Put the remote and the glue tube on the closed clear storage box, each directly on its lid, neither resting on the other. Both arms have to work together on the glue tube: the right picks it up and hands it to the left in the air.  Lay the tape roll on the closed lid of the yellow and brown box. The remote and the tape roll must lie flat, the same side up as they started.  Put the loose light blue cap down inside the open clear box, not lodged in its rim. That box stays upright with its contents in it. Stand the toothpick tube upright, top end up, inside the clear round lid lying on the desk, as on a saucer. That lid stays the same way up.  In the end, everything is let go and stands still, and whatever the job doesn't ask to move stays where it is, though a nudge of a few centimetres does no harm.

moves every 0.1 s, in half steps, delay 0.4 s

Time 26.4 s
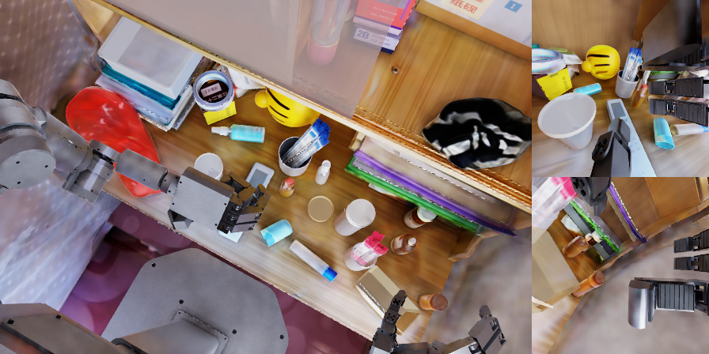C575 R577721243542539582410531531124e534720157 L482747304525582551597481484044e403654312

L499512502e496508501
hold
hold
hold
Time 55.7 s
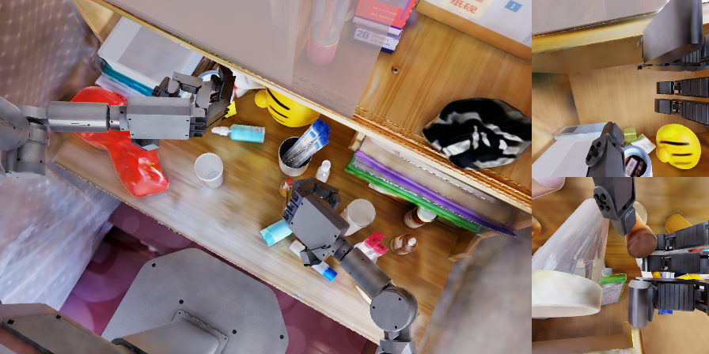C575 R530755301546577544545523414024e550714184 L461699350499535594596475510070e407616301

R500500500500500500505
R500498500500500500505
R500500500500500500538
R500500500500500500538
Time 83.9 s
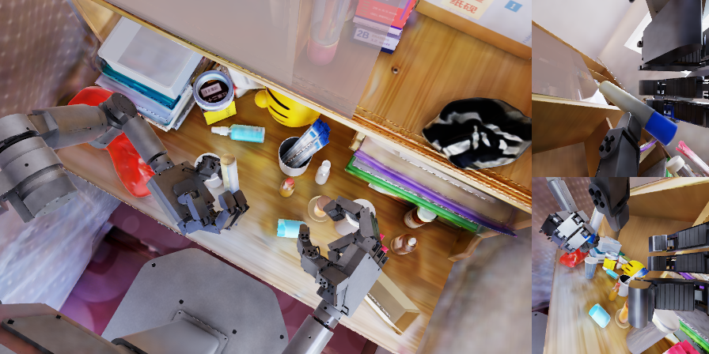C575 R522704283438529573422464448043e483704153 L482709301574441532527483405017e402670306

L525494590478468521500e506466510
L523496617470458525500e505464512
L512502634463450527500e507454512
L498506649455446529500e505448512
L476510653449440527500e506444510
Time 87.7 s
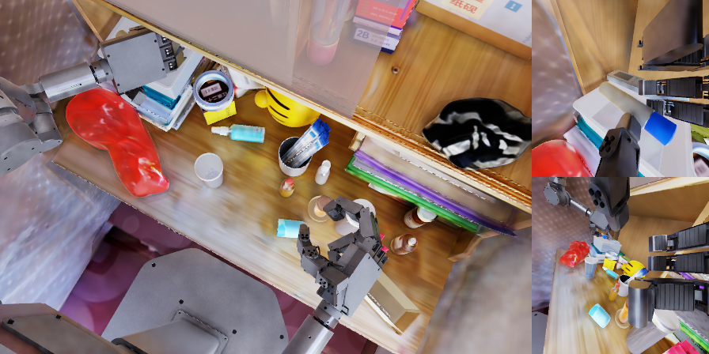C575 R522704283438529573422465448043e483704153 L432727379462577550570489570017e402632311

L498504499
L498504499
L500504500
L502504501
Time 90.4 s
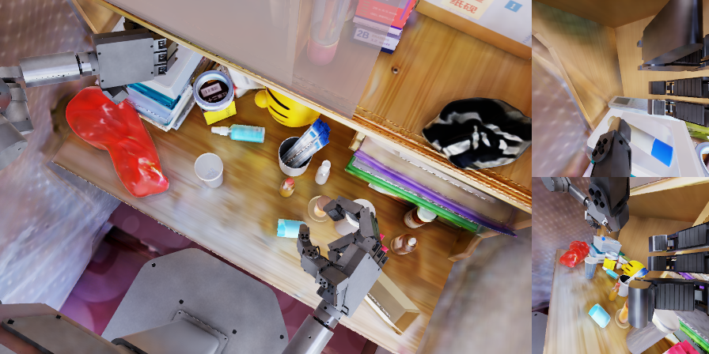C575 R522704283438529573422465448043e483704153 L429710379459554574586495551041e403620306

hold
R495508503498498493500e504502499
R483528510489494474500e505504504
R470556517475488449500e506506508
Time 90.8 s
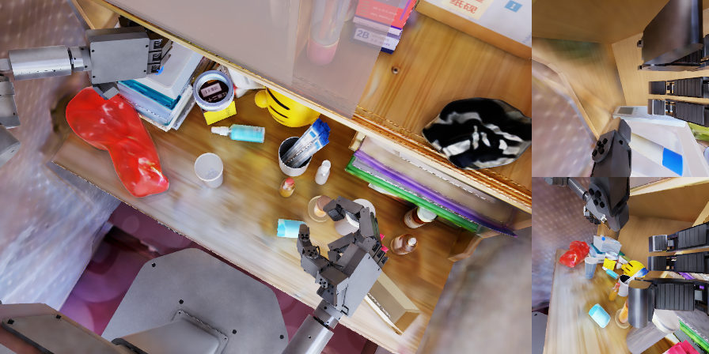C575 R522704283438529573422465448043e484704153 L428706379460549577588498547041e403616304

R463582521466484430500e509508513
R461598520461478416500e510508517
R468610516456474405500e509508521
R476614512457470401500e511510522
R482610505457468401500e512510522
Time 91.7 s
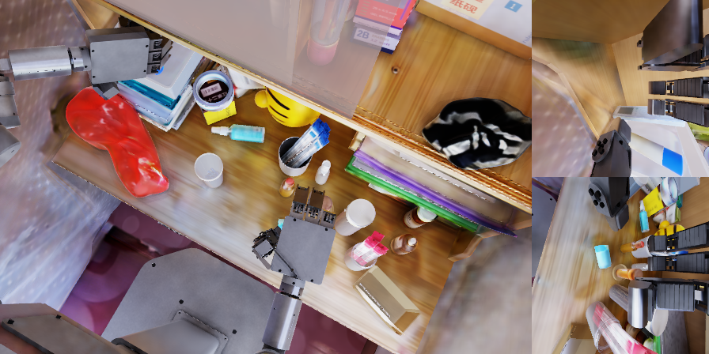C575 R511740288505596526435523428043e487707159 L428706379460549577588498547041e403616304

R500528500490486470500e504502507
R502508501497494487500e504502501
hold
hold
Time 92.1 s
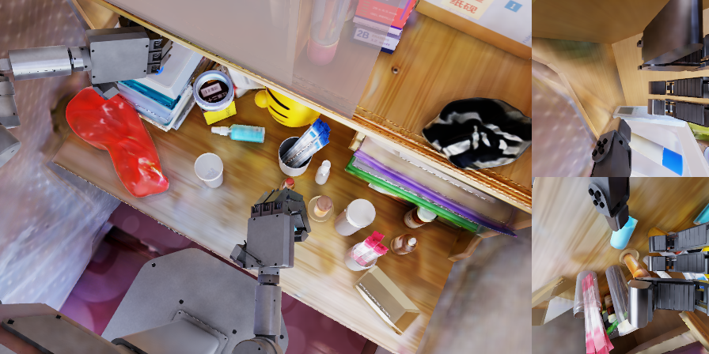C575 R510754288547587513465533412043e489708162 L428706379460549577588498547041e403616304

hold
hold
R500510500
R501520502
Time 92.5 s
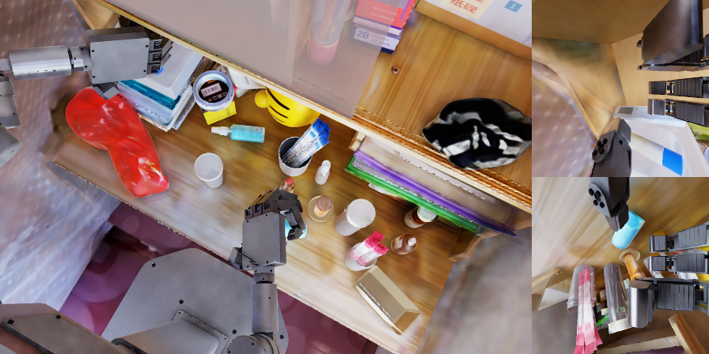C575 R509756288555582513473533410043e489709163 L428706379460549577588498547041e403616304

R501518502
R499514502499498502500
R499516502
R501516502
R501512502
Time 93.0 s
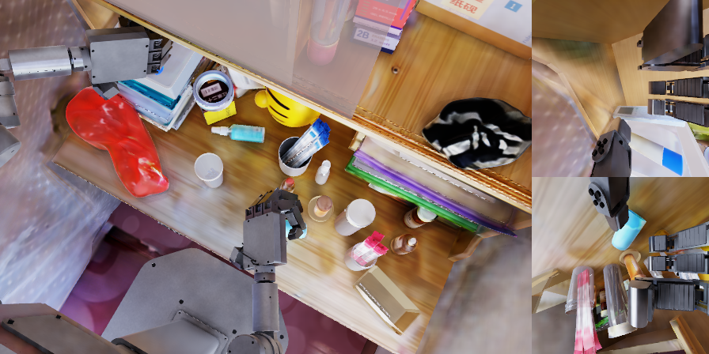C575 R510758289556582514473533410043e492710164 L428706379460549577588498547041e403616304

R501510502
R501510502
R499510502
R499508502500498500500
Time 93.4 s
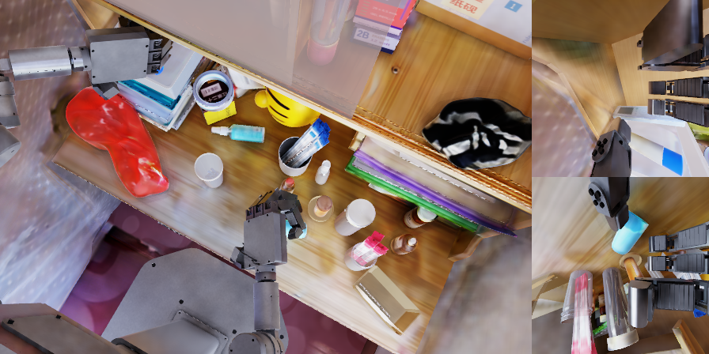C575 R510761289555583514473533409043e495712164 L428706379460549577588498547041e403616304

R501506502
R502506501
R500506500
R499506502
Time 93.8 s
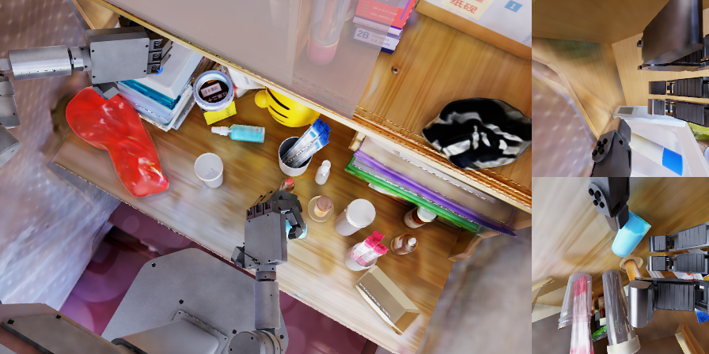C575 R510764290555583514474533409043e498713165 L428706379460549577588498547041e403616304

R499506502
R500504500
R500504500
R500504500501498502500
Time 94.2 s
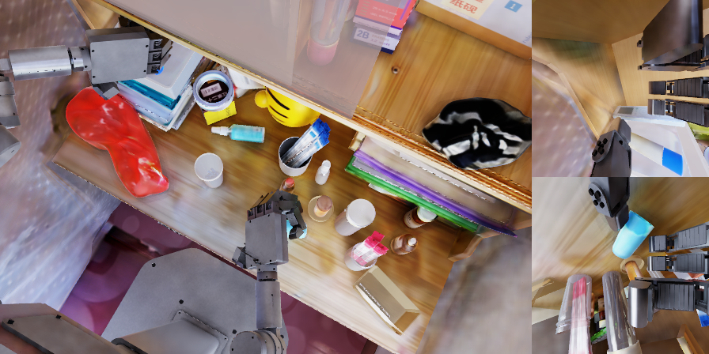C575 R510765290555583514474533409043e500714165 L428706379460549577588498547041e403616304

R500504500
R502506501
R499506502
R499504502
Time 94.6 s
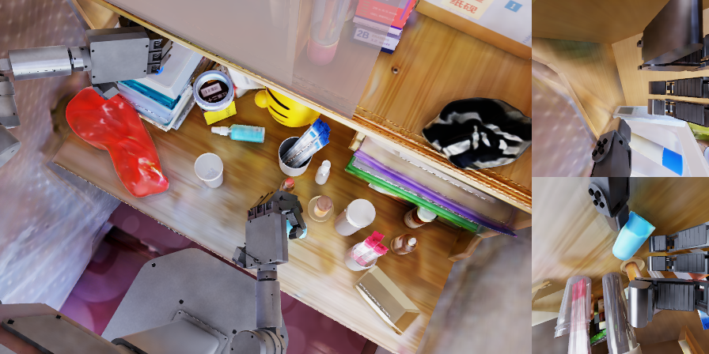C575 R510766290554583514474533409043e501715166 L428706379460549577588498547041e403616304

R500504500
R500504500
R502504501
hold
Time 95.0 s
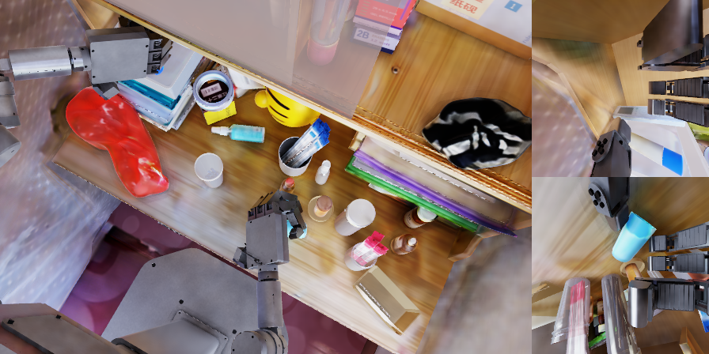C575 R510767290554583515474533409043e504716166 L428706379460549577588498547041e403616304

hold
hold
hold
hold
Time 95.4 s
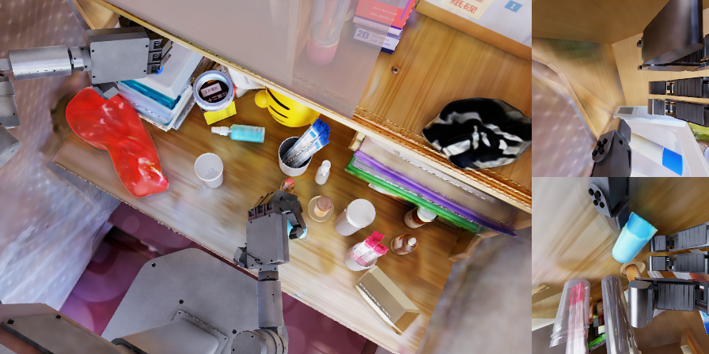C575 R510768290554583515474533409043e505716166 L428706379460549577588498547041e403616304

R500502500500500500478
R500500500500500500478
R500500500
R500500500500500500506
R500500500
hold
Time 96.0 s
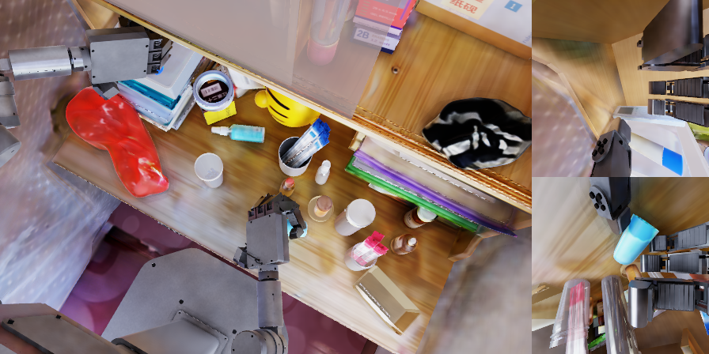C575 R510768290554583515474533409026e505716166 L428706379460549577588498547041e403616304

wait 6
R498488491502504501500e486496490
R497466474505510504500e466488467
R498466470507512506500e465486463
R500484485503506503500e484492483
R501496496
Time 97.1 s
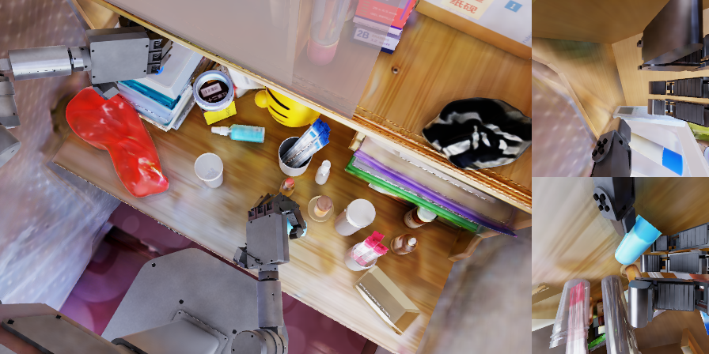C575 R510768290553583515474533409025e504716165 L428706379460549577588498547041e403616304

hold
hold
hold
R504496493501504502500e498498493
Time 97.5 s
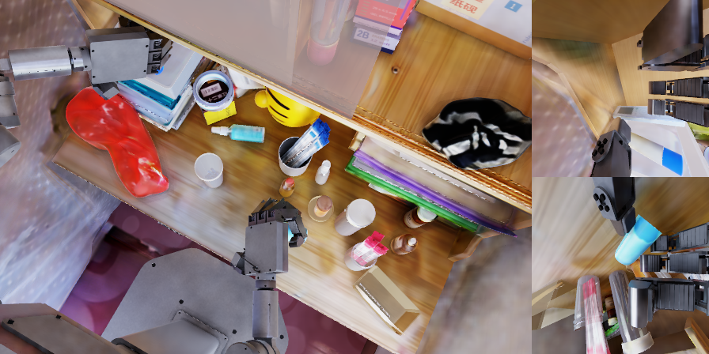C575 R510763286553584515468535412025e500714161 L428706379460549577588498547041e403616304

R520486474507514506500e494496476
R535472448514526510500e488490453
R546458426520534512500e485484436
R550446412523538513500e485478427
R547438407527538516500e485474427
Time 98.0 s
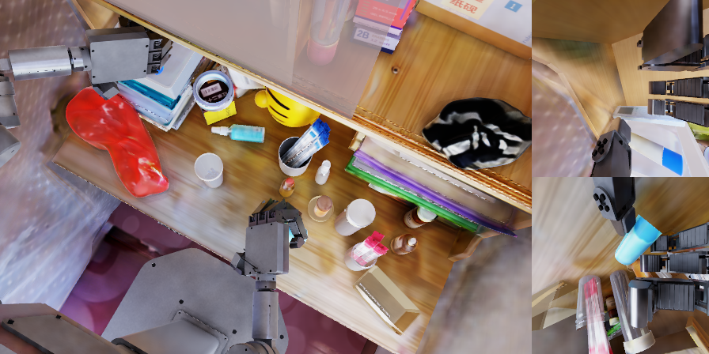C575 R511761284551585514463536414025e499713157 L428706379460549577588498547041e403616304

R542438410527534516500e485472434
R536450425522526510500e490474447
R521470454513516506500e494484469
R507488483504506501500e497494489
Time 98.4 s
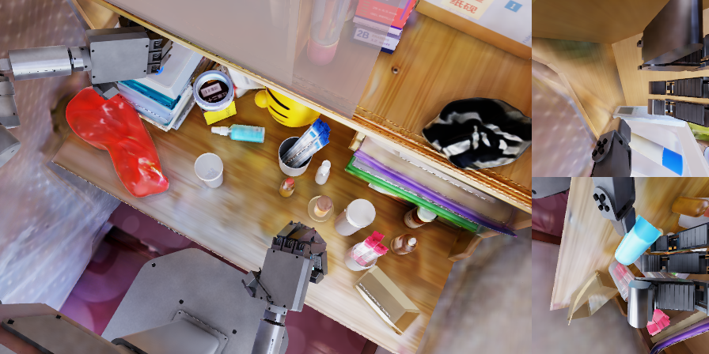C575 R521752268546587515440543432025e496710146 L428706379460549577588498547041e403616304

R501498496
hold
hold
hold
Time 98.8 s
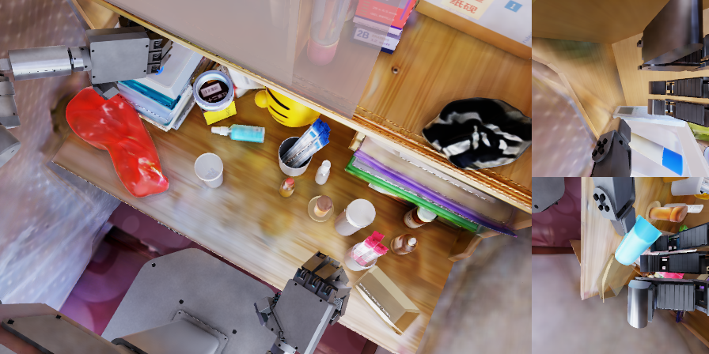C575 R527743255543588520427547450025e494706137 L428706379460549577588498547041e403616304

R512500501503504503500e501504504
R545500502513518512500e505512520
R582498502525536524500e510520540
R609500497531548530500e511526555
R620502488536554533500e515526564
R614506480539556532500e515522566
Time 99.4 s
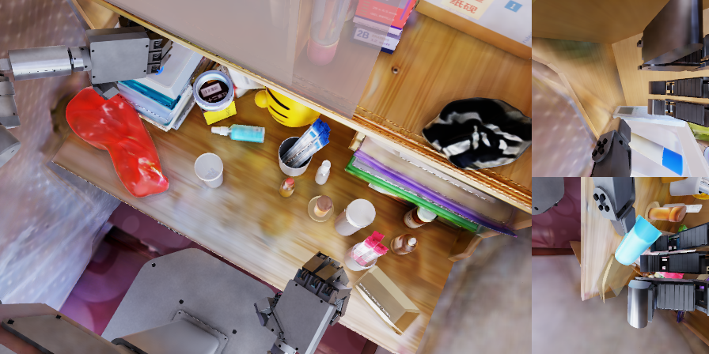C575 R530743255540589522423546455025e495707139 L428706379460549577588498547041e403616304

R597508473534554526500e513518564
R570510474527542522500e511512549
R540506484517524513500e506506529
R514502494507510504500e503502511
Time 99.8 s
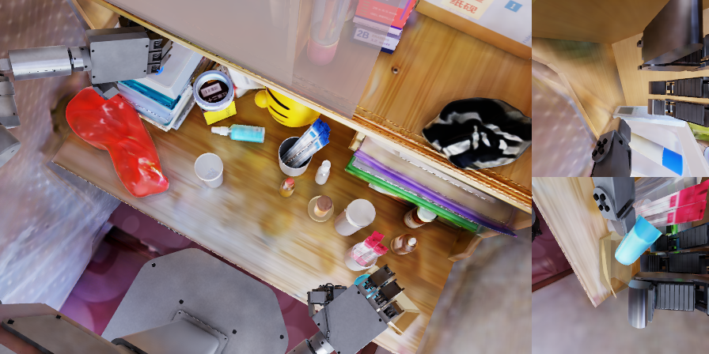C575 R553743253530590531406533495025e497711149 L428706379460549577588498547041e403616304

hold
hold
hold
hold
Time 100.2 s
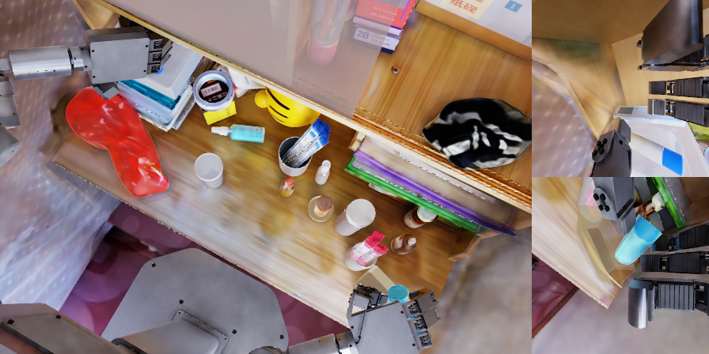C575 R566744249528588539405519526025e499713158 L428706379460549577588498547041e403616304

R499510502
R498518506
R498516506
R497516503500498500500
R499516504
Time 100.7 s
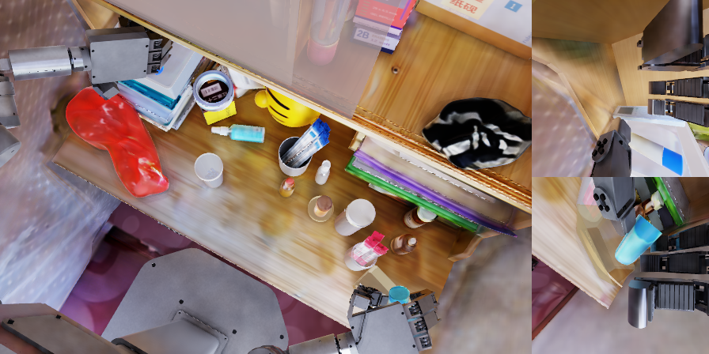C575 R565744249528588540405519526025e499714158 L428706379460549577588498547041e403616304

R499514504
R499510504
R499510504502498501500
R499510502
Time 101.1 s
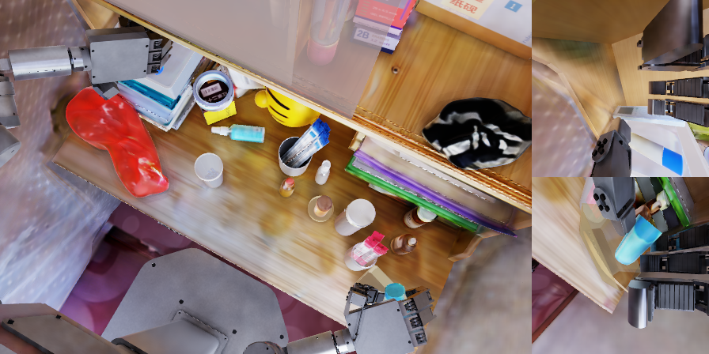C575 R565749250527588540405518525025e500714160 L428706379460549577588498547041e403616304

R499510502
R499508502
R499508502
R499508502
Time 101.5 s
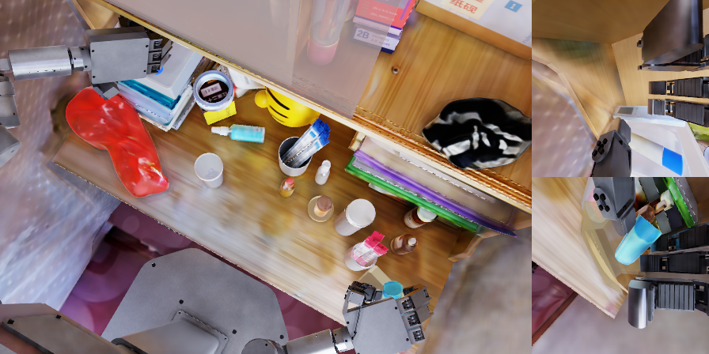C575 R564751251526587541405518524025e501714161 L428706379460549577588498547041e403616304

R499504502
R499504502
R500506500e510504501
R500504500e511504499
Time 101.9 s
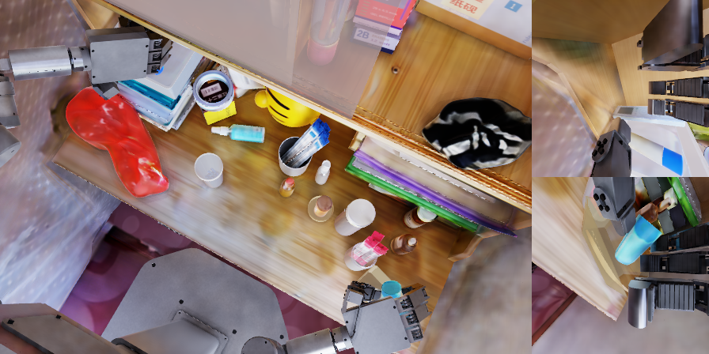C575 R564753252526587541405518524025e502715162 L428706379460549577588498547041e403616304

R500504500
R499504502
R499504502
R499504502
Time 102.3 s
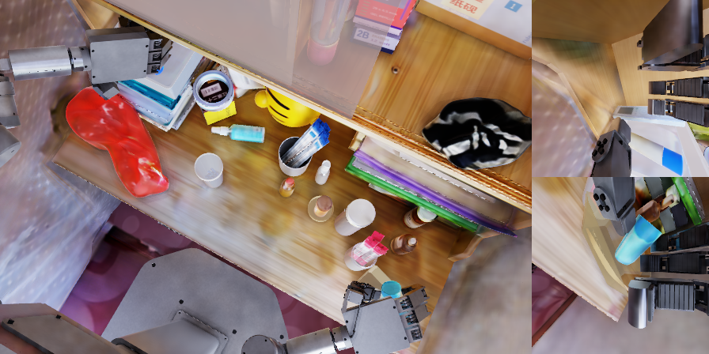C575 R564754251526587541405517525025e503715163 L428706379460549577588498547041e403616304

R500504500
R500504500
R499504502502498501500
R499504502
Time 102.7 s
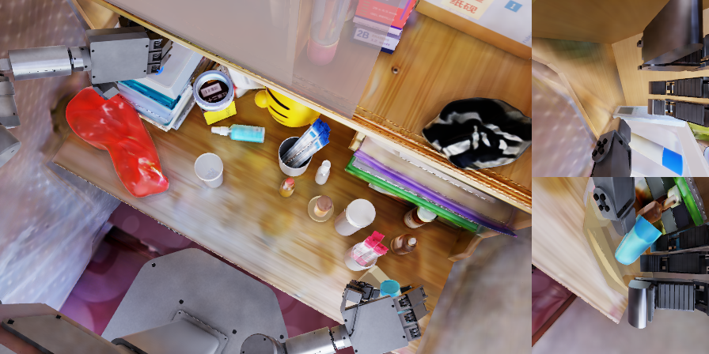C575 R564754252527587541405518524025e504715164 L428706379460549577588498547041e403616304

R500506500
hold
hold
hold
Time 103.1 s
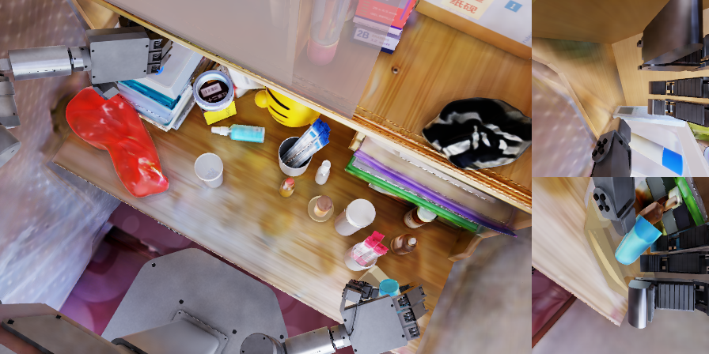C575 R564755253526587542404517523025e504716164 L428706379460549577588498547041e403616304

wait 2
R500500500500500500527
R500500500500500500527
R500500500500500500509
hold
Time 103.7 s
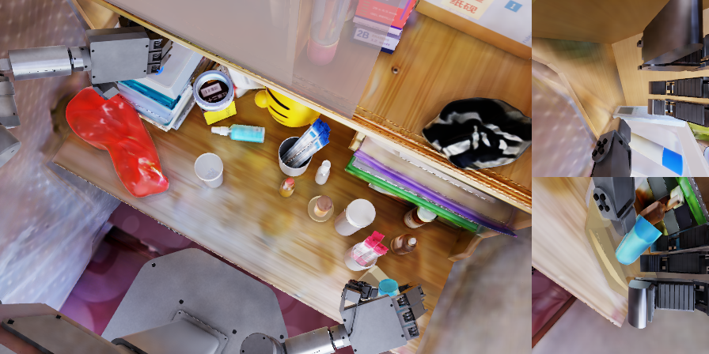C575 R564756253526587542404517523025e504716164 L428706379460549577588498547041e403616304

hold
hold
hold
hold
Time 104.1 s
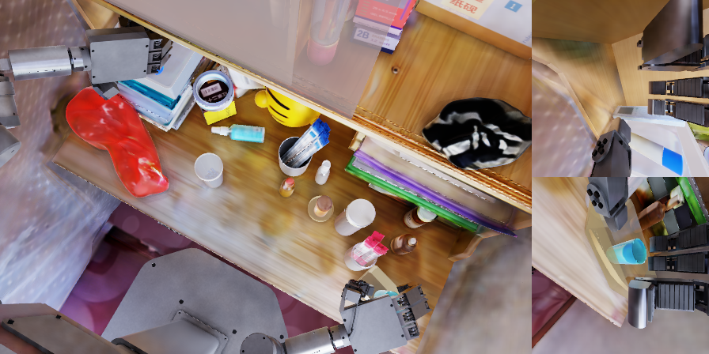C575 R564756253526587542404517523046e504716164 L428706379460549577588498547041e403616304

hold
hold
R497488503e495498496
R494460507e487496488
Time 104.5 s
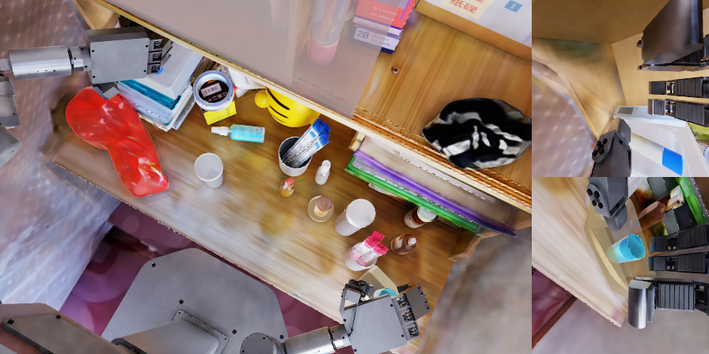C575 R564756253526587542404517523046e504716164 L428706379460549577588498547041e403616304

R494430507e477492477
R499414502e473490472
R506422493e475488472
R507448491e483492481
R501480496e494496492
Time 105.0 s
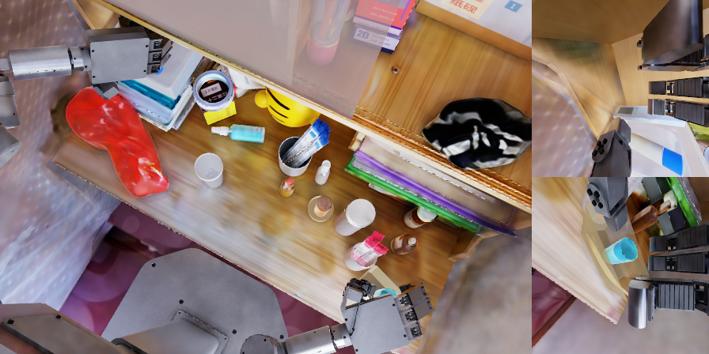C575 R564750253526587542404517524046e503715163 L428706379460549577588498547041e403616304

hold
hold
hold
hold
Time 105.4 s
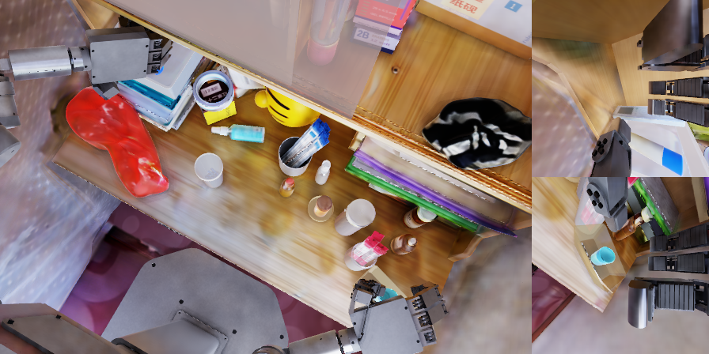C575 R565735252527586543405518525046e499713158 L428706379460549577588498547041e403616304

hold
hold
hold
hold
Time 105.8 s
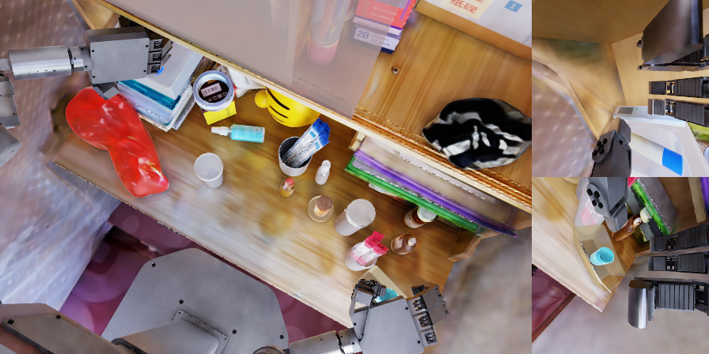C575 R565735252527586543405518524046e499713158 L428706379460549577588498547041e403616304

hold
hold
hold
hold
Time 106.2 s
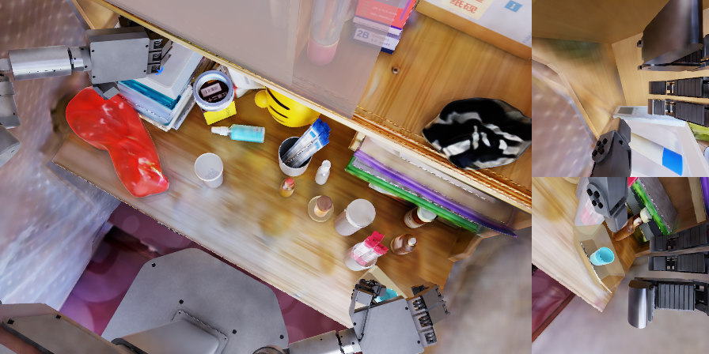C575 R565735252527586543405518524046e499713158 L428706379460549577588498547041e403616304

hold
hold
hold
hold
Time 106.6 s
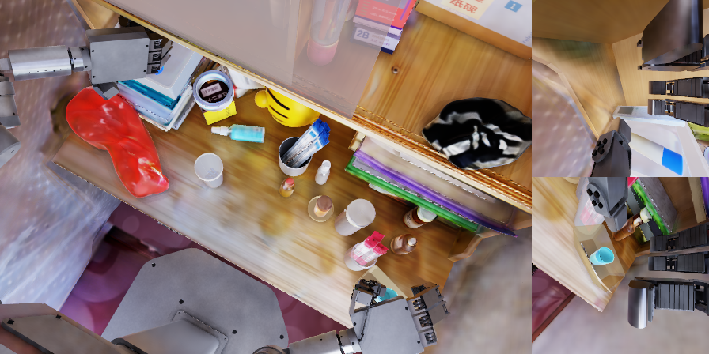C575 R565735252527586543405518524046e499713158 L428706379460549577588498547041e403616304

done
